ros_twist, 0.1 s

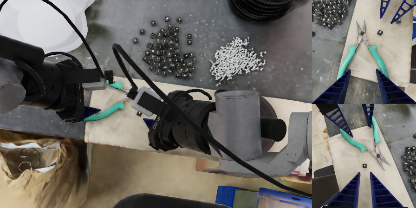R 305 10 42, 19 53 -82, 95 -33 1, 23. L 332 129 18, 13 -56 -82, -98 -21 0, 57. Camera 158 28 875, 20 -4 -98, 13 -99 6

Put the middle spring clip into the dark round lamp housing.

right_twist: {linear: {x: 0.007, y: 0.025, z: -0.049}, angular: {x: 0.00, y: 0.00, z: 0.00}}
right_gripper: {position: 0.024}
left_twist: {linear: {x: 0.000, y: 0.000, z: 0.000}, angular: {x: 0.00, y: 0.00, z: 0.00}}
left_gripper: {position: 0.057}
